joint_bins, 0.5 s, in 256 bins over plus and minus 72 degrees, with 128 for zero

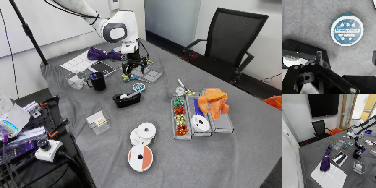R joints 15 38 -23 -105 7 141 81, 638 -105 105, -2 -17 -98, 100 -3 -2, 88. Camera 268 -724 632, 39 62 -68, 82 -57 -6

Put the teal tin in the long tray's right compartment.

127 131 129 129 129 129 128 255
